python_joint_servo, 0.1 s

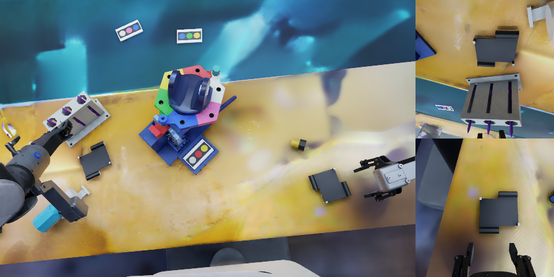R joints 91 98 -127 -101 16 -20 61, 212 -351 59, -10 49 -87, 98 18 -1, 55. L joints -88 94 115 -127 64 -8 -41, 396 348 148, 65 4 -76, -28 94 -19, 25. Camera 151 -13 854, 25 3 -97, -9 -99 -6
right.servo_j([1.595, 1.704, -2.211, -1.762, 0.287, -0.356, 1.072])
right.gripper.move(0.055)
left.servo_j([-1.540, 1.649, 2.012, -2.209, 1.108, -0.141, -0.722])
left.gripper.move(0.025)

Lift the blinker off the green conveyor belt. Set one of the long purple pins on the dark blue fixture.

right.servo_j([1.592, 1.706, -2.213, -1.764, 0.284, -0.358, 1.071])
right.gripper.move(0.056)
left.servo_j([-1.543, 1.638, 2.004, -2.233, 1.150, -0.151, -0.821])
left.gripper.move(0.026)
